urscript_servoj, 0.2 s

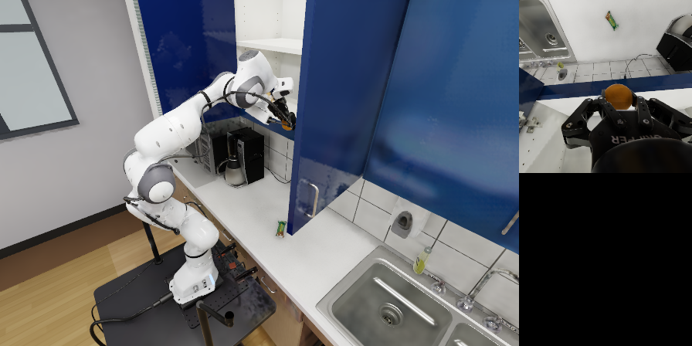R joints 8 -35 -9 -108 -6 109 2, 461 -54 889, 58 -2 -82, 10 99 4, 54. Camera -245 -722 1275, 53 65 -54, 77 -63 0
servoj([0.1319, -0.6038, -0.1619, -1.8816, -0.1018, 1.9034, 0.0336])
rq_move(98)

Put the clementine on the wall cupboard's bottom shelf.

servoj([0.1361, -0.5391, -0.1654, -1.7829, -0.1161, 1.8648, 0.0006])
rq_move(213)
